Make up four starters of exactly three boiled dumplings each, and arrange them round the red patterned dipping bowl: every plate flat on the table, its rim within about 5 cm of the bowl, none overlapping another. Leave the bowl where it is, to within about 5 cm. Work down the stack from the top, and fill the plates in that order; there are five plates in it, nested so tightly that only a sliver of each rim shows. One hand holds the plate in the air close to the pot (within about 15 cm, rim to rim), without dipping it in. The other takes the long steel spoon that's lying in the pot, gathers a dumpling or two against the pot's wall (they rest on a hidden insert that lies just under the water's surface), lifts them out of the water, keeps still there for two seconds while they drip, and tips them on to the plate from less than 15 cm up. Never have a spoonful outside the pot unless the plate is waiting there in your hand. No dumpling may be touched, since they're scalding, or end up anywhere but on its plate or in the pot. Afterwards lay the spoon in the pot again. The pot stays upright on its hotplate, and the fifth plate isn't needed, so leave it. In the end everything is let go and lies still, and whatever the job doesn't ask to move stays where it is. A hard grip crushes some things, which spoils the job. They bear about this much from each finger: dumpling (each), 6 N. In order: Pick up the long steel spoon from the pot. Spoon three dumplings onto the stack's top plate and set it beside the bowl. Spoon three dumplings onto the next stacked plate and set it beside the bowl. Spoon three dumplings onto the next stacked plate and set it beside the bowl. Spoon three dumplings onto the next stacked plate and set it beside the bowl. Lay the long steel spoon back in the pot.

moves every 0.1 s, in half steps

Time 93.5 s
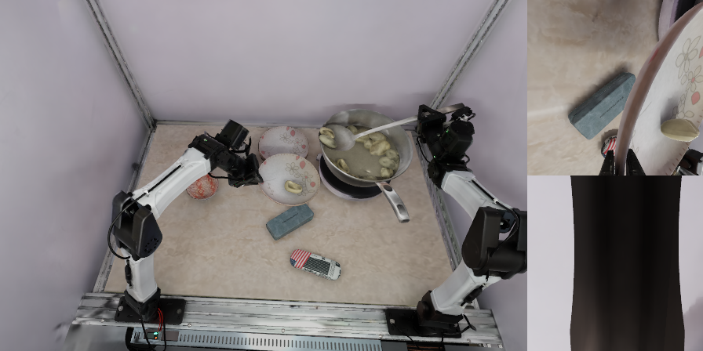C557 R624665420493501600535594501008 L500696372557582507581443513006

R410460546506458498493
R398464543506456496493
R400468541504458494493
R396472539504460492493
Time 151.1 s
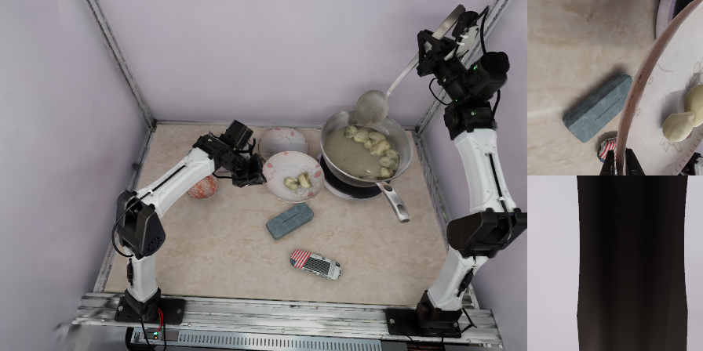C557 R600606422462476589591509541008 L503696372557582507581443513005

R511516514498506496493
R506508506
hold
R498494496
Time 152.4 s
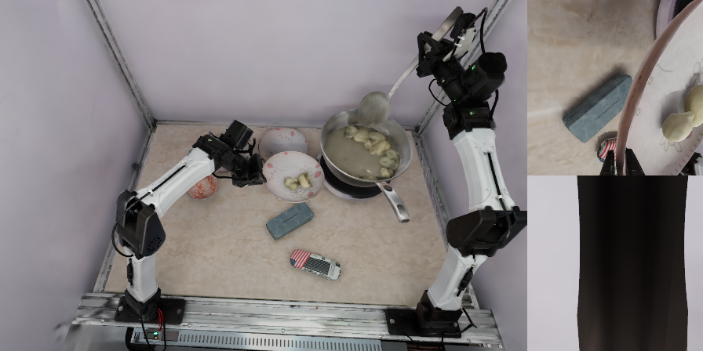C557 R602608423464478590592508539008 L503696372557582507581443513005

R498498496
hold
hold
hold
hold
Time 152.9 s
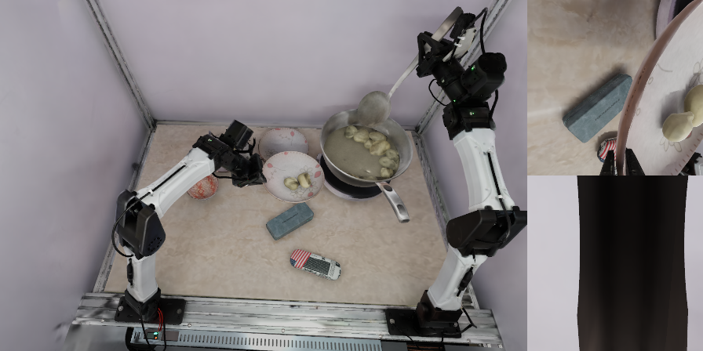C557 R602608424464478590592508539008 L503696372557582507581443513005

R498498496
R498496496
R498494496
R498494496
R497496488498506496493
R497498480496512494493
R494500466493526488493
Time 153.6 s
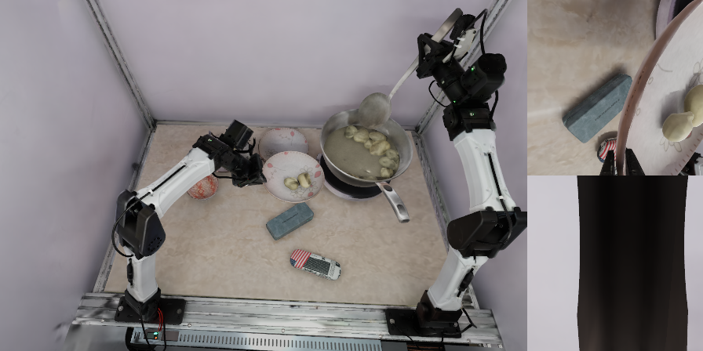C557 R602609423466479592593508537008 L503696372557582507581443513005

R498500456489540482493
R494502452489548476493
R498508454487554475493
R508522464483558473493
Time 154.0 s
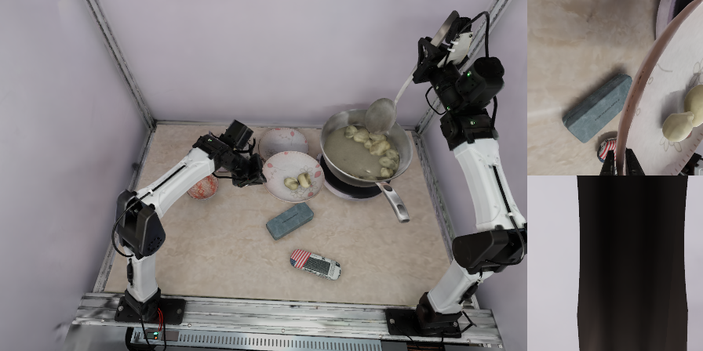C557 R599605414480483597598501520008 L503696372557582507581443513005

R519538473479562473493
R523548481477564471493
R525554483477564471493
R527550481477564469493
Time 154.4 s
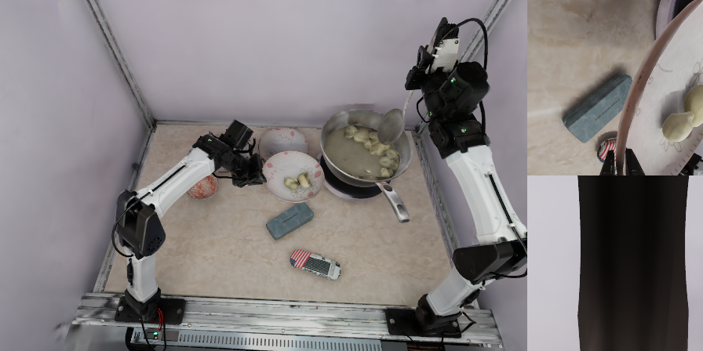C557 R599609410504491599599490495008 L503696372557582507581443513005

R529546477477564471493
R533540474479562471493
R535540474479562471493
R533554478481556473493
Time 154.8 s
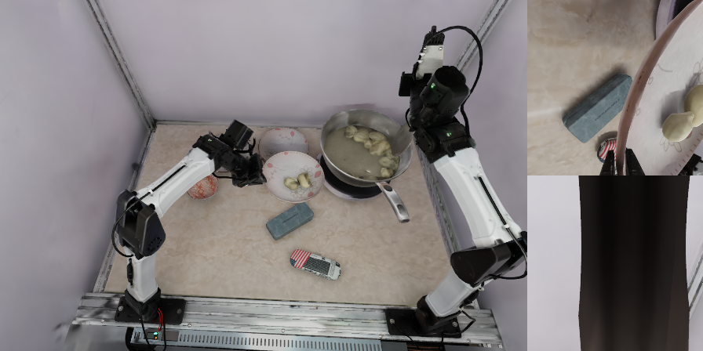C557 R601613406529496596593478471008 L503696372557582507581443513005

R527566485481548475493
R512584495485534481493
R500584502491522486493
R492566502498512492493
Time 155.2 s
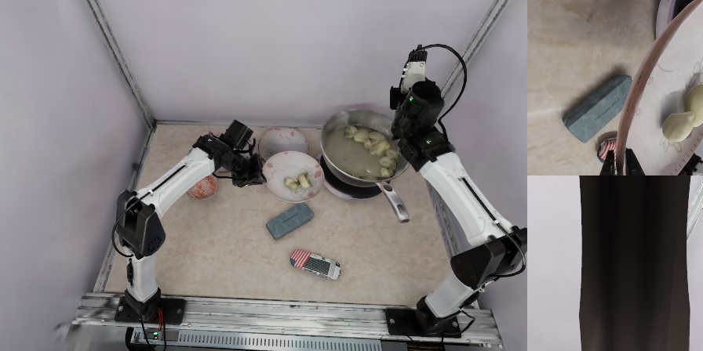C557 R601626406542499591586469460009 L503696372557582507581443513005

R492550500500510494493
R502534496500508498493
R510530492500506500493
R535522478505504512493
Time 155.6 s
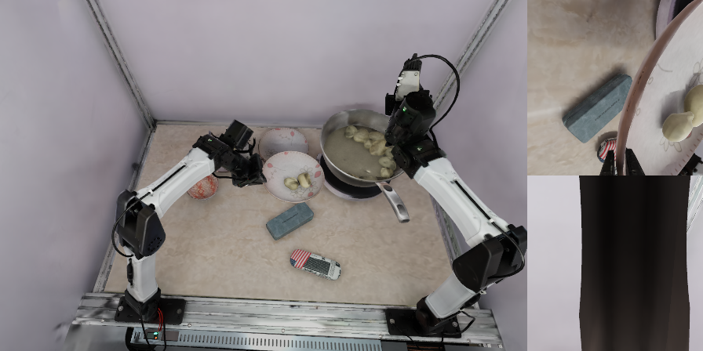C557 R601629405543496590586472457009 L503696372557582507581443513005

R557520471507502524493
R551522480505502522493
R561526481505500528493
R563534481505496530493
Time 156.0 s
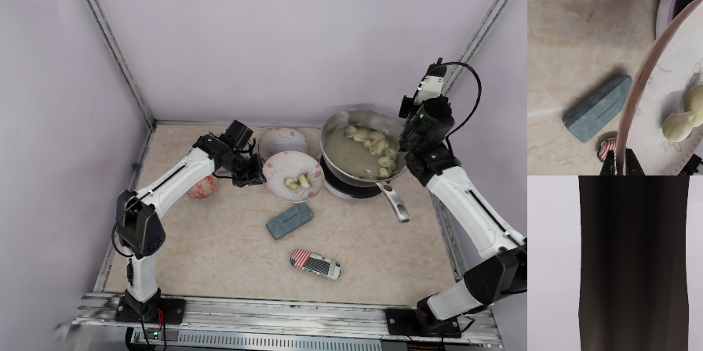C557 R610627399546494589588487454009 L503696372557582507581443513005

R557536483503494528493
R565540479505494532493
R565548481506494534493
R555552487503494530493
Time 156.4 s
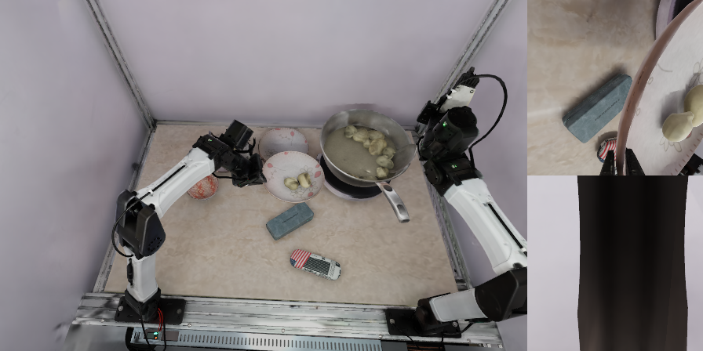C557 R621628393545494589589506455009 L503696372557582507581443513005

R559558487506494534493
R562564489508492536493
R548562496503492528493
R546570498505492532493
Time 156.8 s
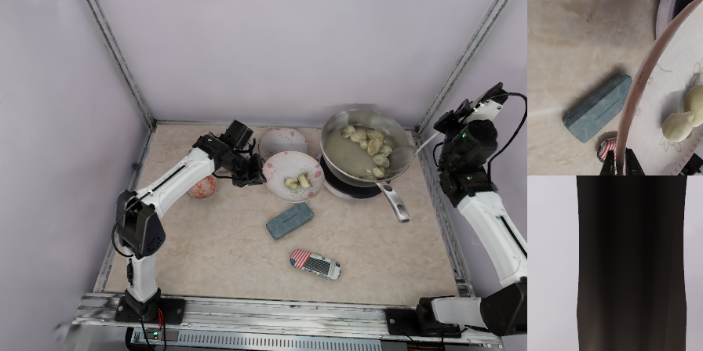C557 R631632388545494589587525458009 L503696372557582507581443513005

R544578502506490536493
R535592512506488540493
R517592523506486542493
R470578547501482532493
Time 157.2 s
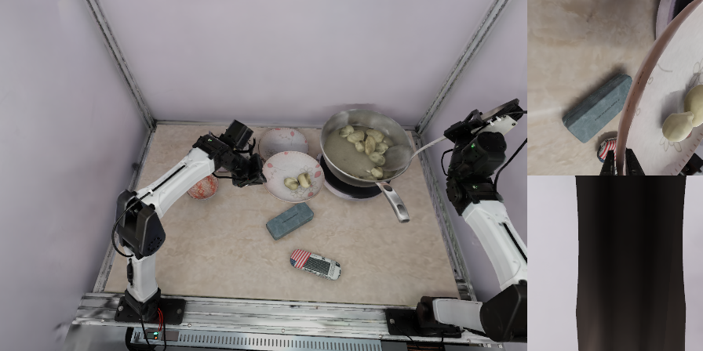C557 R639639386546494589582542461009 L503696372557582507581443513005

R435568567497478522493
R433554565495480514493
R421546570492480510493
R419538570490482506493
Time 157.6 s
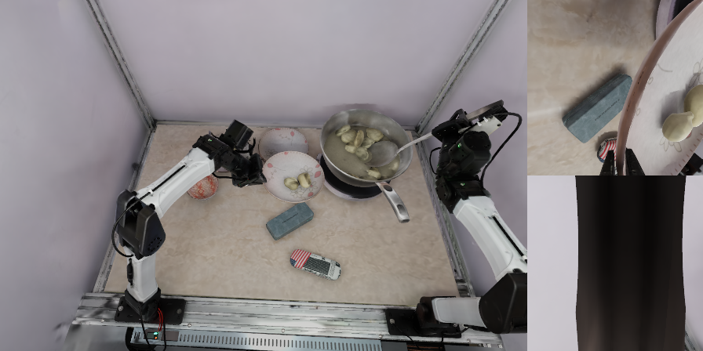C557 R632642392540494591581549467009 L503696372557582507581443513005

R425534565490484502493
R415534568490482502493
R415534566490484502493
R429534559490486502493
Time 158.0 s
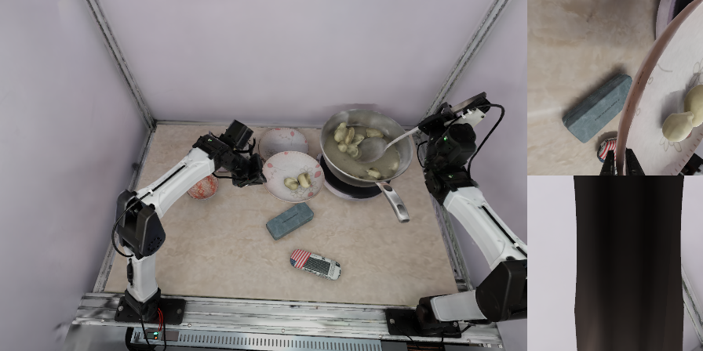C557 R624641397537494593583548470009 L503696372557582507581443513005

R419538562490482504493
R409542564490480506493
R407536562490480502493
R403536564490480502493
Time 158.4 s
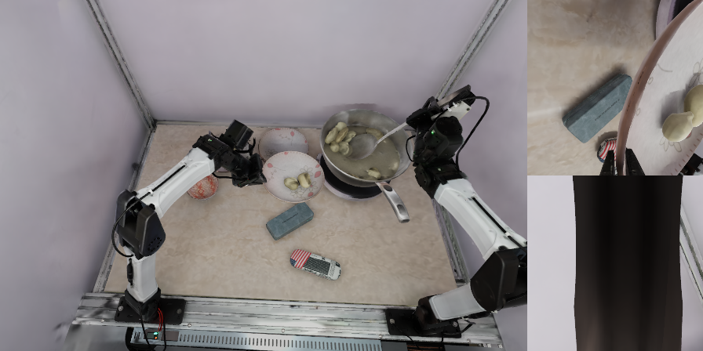C557 R616641402533494594584546473009 L503696372557582507581443513005

R415548558492480510493
R424560555495478518493
R458582542498478534493
R484598537502476546493
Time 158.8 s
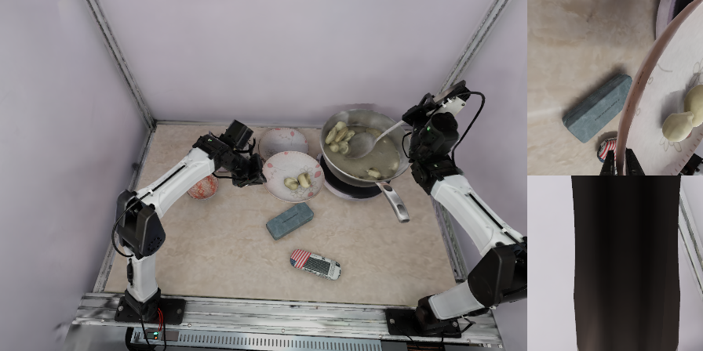C557 R615640403534494594585545472009 L503696372557582507581443513005

R486600535502476548493
R491612532504474554492
R489616531505472558492
R481610531504470554492
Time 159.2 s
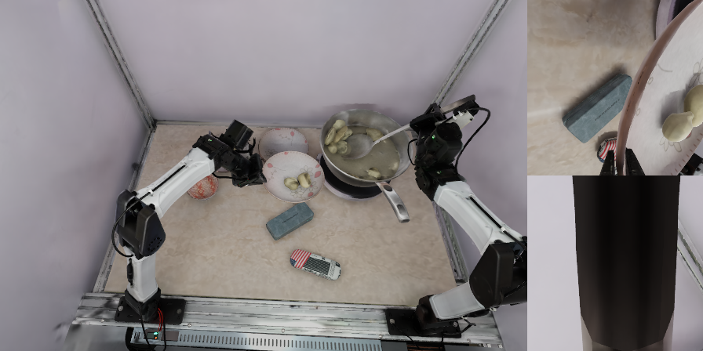C557 R622650403534496594575562476009 L503696372557582507581443513005

R489608527507472556493
R513596517508480552493
R521580513508488544493
R517582513510488548493
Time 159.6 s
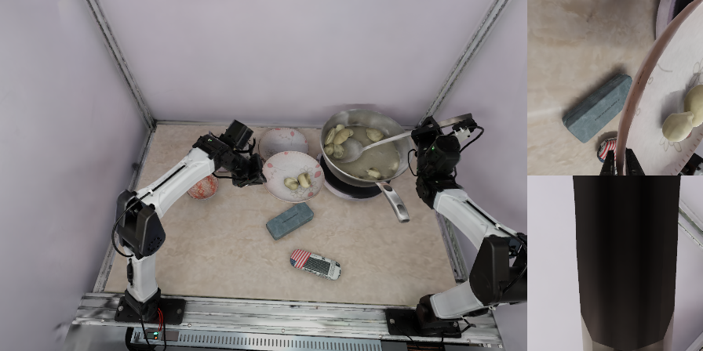C557 R625662403529499596562577482009 L503696372557582507581443513005

R513582513512488549493
R507566514512490543493
R505570514512488545493
R505564514514490545493
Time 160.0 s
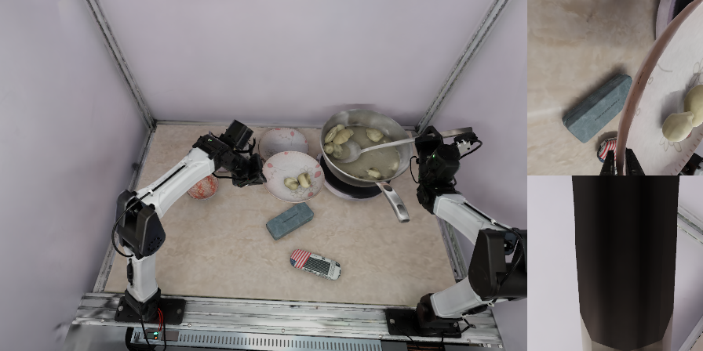C557 R630672402529502596549586483009 L503696372557582507581443513005

R509562512514490545493
R512542509514490539493
R514520507513490531493
R516504505515490525493
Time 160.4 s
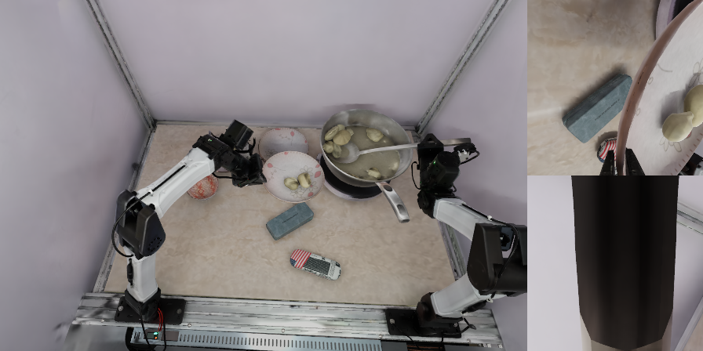C557 R633679402528504596537592486009 L503696372557582507581443513005

R518480507513492513493
R516464505508494504493
R508466506504496500493
R500468508504496500493
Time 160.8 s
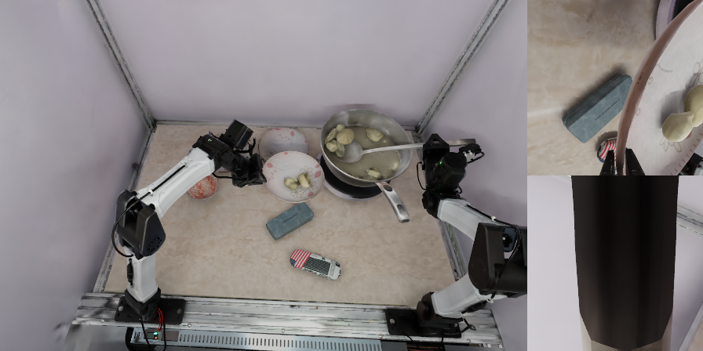C557 R636679401526504596535593487009 L503696372557582507581443513005

R498466508506496502493
R498466510508498502493
R498466508508498502493
R500466508508498502493
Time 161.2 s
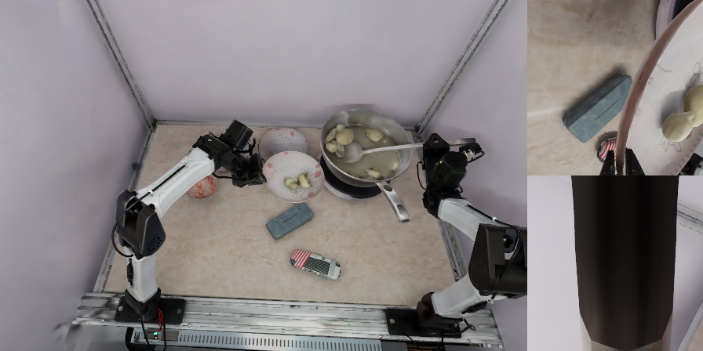C557 R636678401526503597535593487009 L503696372557582507581443513005

R500468508508498502493
R500480504506498502493
R500492502
hold
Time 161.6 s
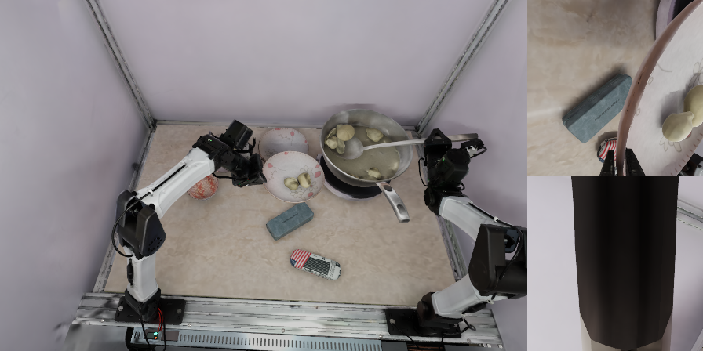C557 R635674402525501597535593490009 L503696372557582507581443513005

hold
hold
hold
hold
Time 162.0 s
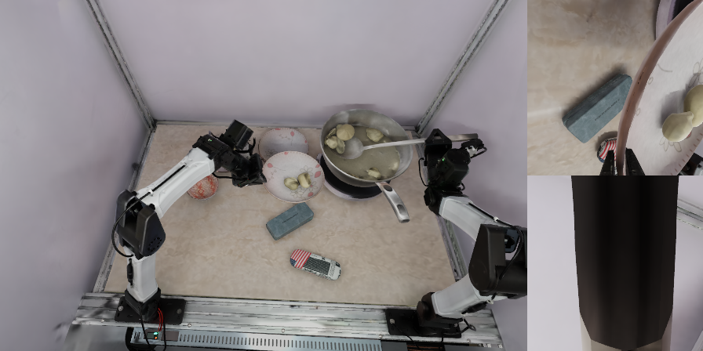C557 R635674402524501597535593491009 L503696372557582507581443513005

hold
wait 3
R506488496500500494493
R508476492498500490493
R515446481495500476493
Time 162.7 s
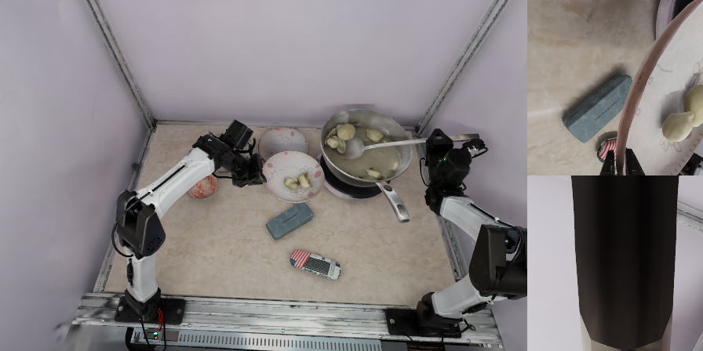C557 R636673402525501597535593490009 L503696372557582507581443513005

R517416473492500464493
R515396469490500452493
R513394467486500447493
R505412472479500443493
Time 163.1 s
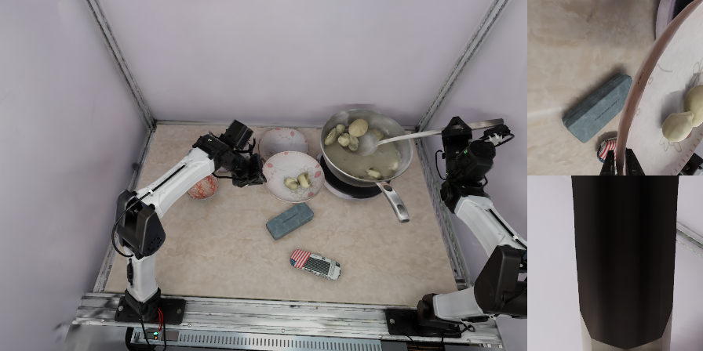C557 R640653397526493596551585492009 L503696372557582507581443513005

R499434474473500443493
R485452487469500443493
R472460493469500443493
R450464508469500441493
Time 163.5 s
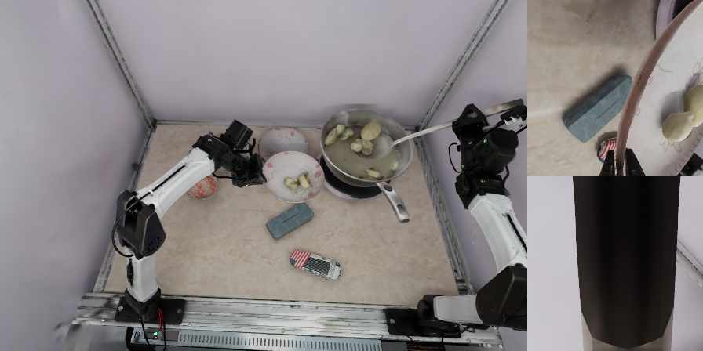C557 R639639394525493597570570487009 L503696372557582507581443513005

R433468515469500441493
R411472524471500441493
R409476528471504441493
R427498531472508447493
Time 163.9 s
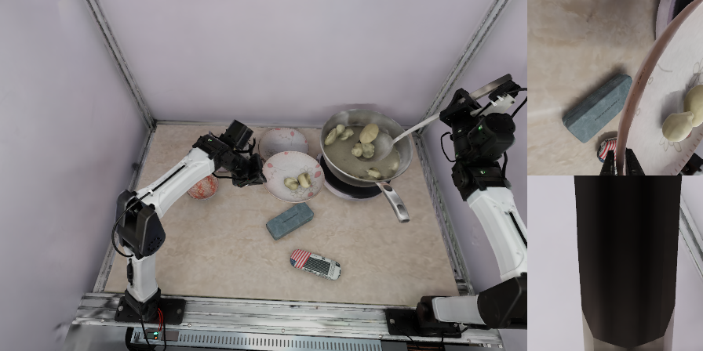C557 R624626395519491598585551488009 L503696372557582507581443513005

R448520536472512455493
R463538534472512463493
R473542531475512469493
R475536527477510473493
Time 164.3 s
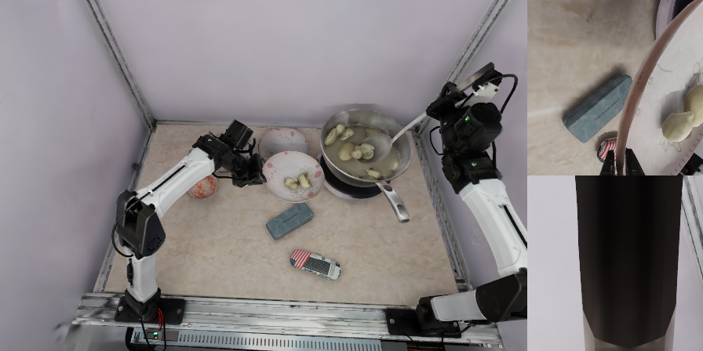C557 R618625397520494598591539484009 L503696372557582507581443513005

R477532525481508477493
R479532523483506479493
R479534523483504479492
R477536525483504481493
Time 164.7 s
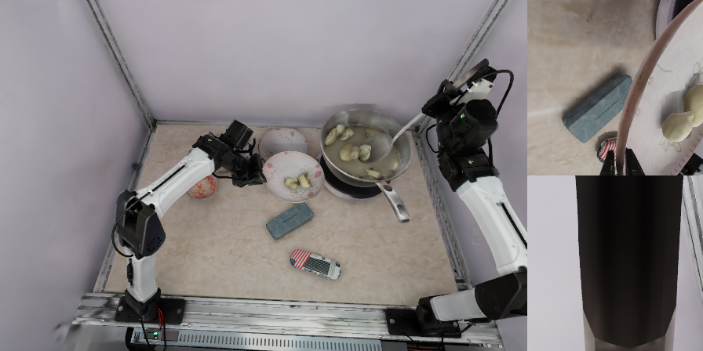C557 R616623397521494598592534482009 L503696372557582507581443513005

R475534525483504481493
R475536525483504481493
R481540525481504483493
R487544523481504485493
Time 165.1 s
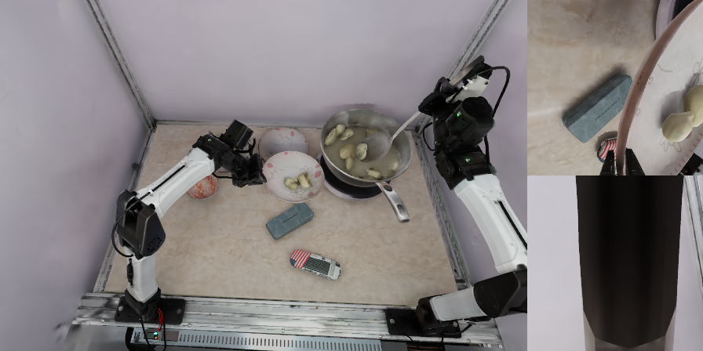C557 R614622398522494597593532481009 L503696372557582507581443513005

R491544522481504487493
R491546520483502487493
R489544521483502487493
R489544521483502487493
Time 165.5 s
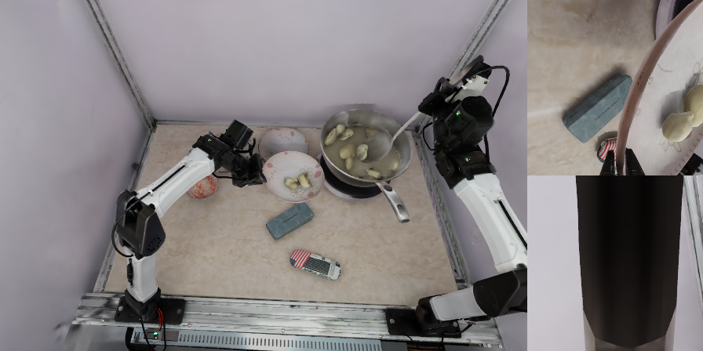C557 R614623399522495597593530480009 L503696372557582507581443513005

R489542521483502489493
R493532514488500491493
R498514506494500494493
R502496498
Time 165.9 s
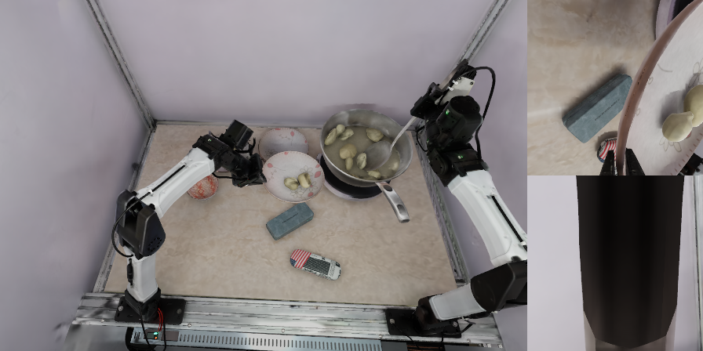C557 R612629401522502598595523478009 L503696372557582507581443513005

R502490494
R502490496
R502490496
R502490496
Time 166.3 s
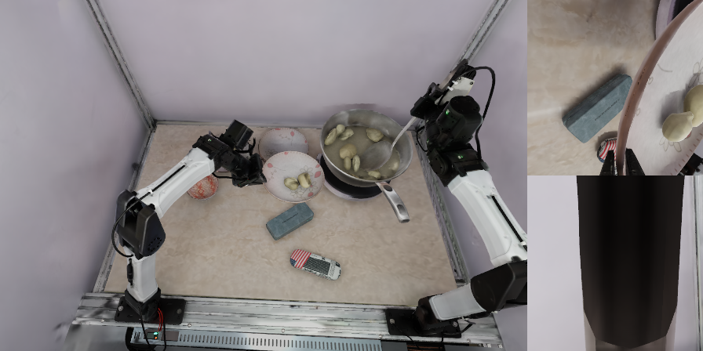C557 R612629401522502598595523478009 L503696372557582507581443513005

R502490496
R502490496
R502490496
R502490496
R502490496
R502492496
R502492496
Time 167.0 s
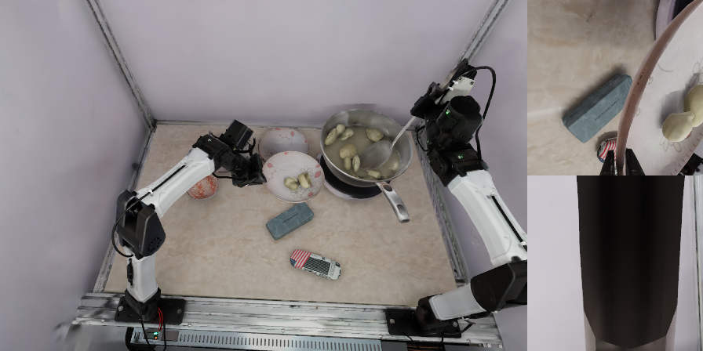C557 R612628401522501598595523478009 L503696372557582507581443513005

R500494496
R500496496
hold
hold
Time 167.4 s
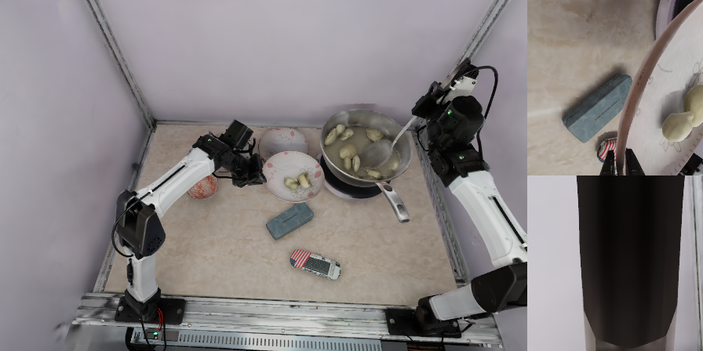C557 R612627400522500598595524479009 L503696372557582507581443513005

R498504502
R498504502
R498506502
R498504502
R498506502
R498504502
R513498517502496500493
R525490531504490500493
R542480550506482500493
R553474568508478500493
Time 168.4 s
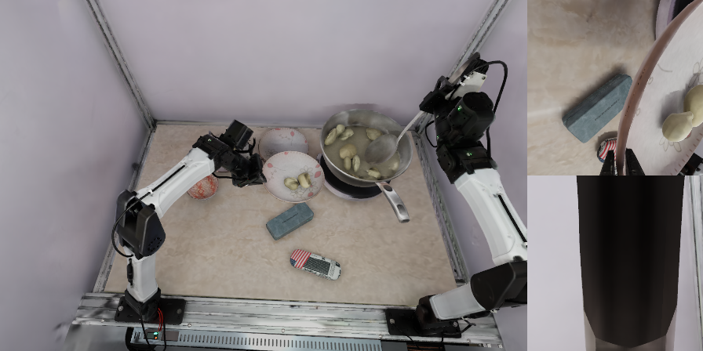C557 R618623403520496598595525482009 L503696372557582507581443513005

R550482578506472500493
R527512573504472498493
R509532564502470498493
R486558545500478500493
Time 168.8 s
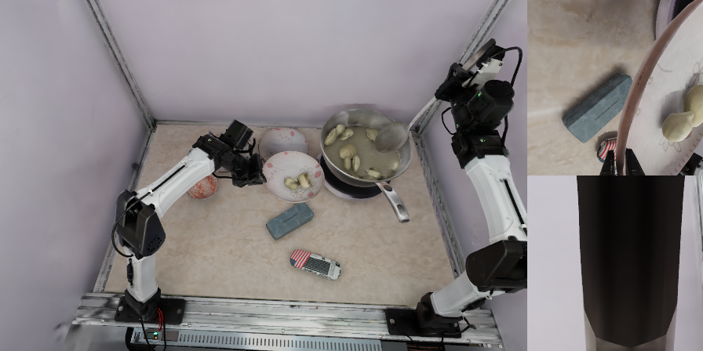C557 R625621411511492599597525491009 L503696372557582507581443513005

R473570531500484500493
R469578521498490500493
R469578517496494500493
R466558510
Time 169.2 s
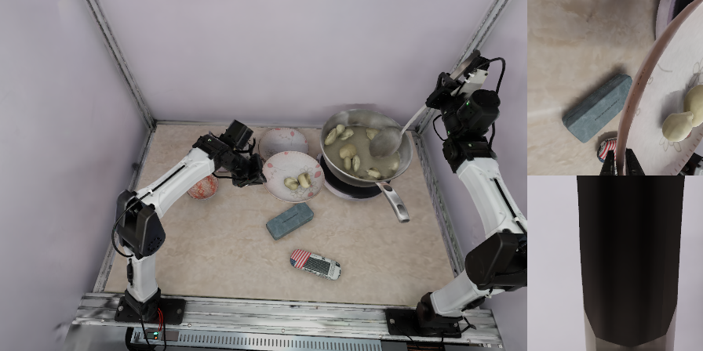C557 R622631414507494600597525495009 L503696372557582507581443513005

R466542506
R478542507502494506493
R488550509500492510493
R503566516497484522493
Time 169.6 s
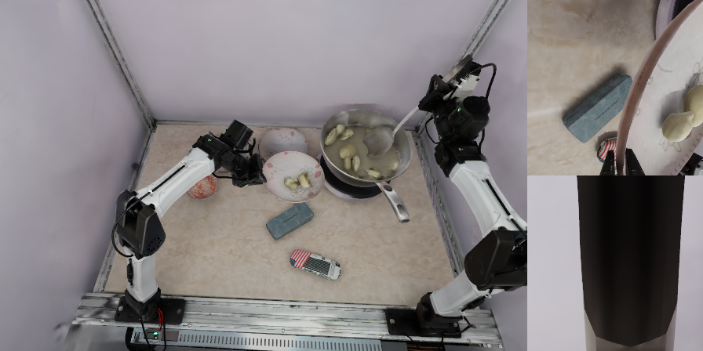C557 R619633414504489599596528499009 L503696372557582507581443513005

R511578522495478532493
R507588522494478536493
R505594524494480538493
R479584515495486530493
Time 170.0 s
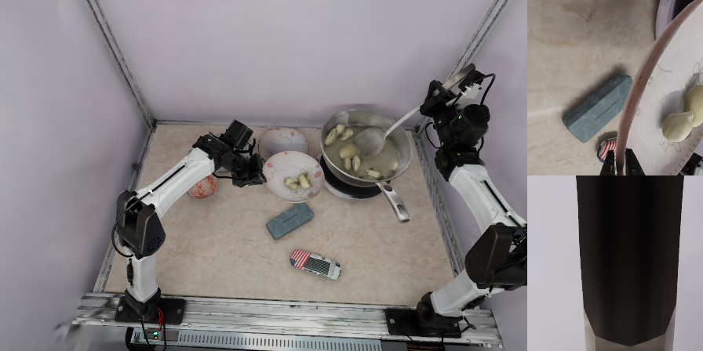C557 R621639415498487599590542507009 L503696372557582507581443513005

R454572506495490522493
R444560497493498512493
R436552491492502506493
R437546483490508504493
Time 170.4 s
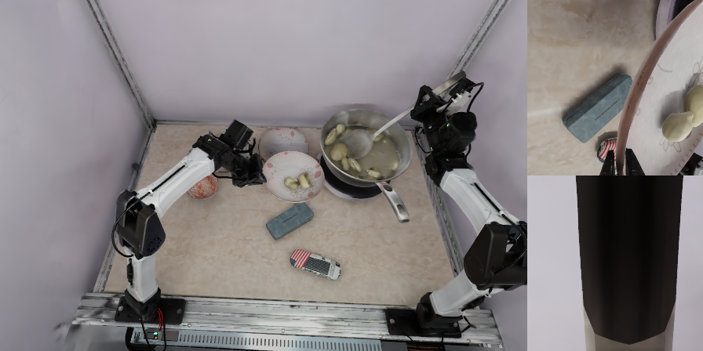C557 R614642414497484599587549510009 L503696372557582507581443513005

R439544479490512502493
R451540476488516501493
R457538474488518499493
R471548481488514507493
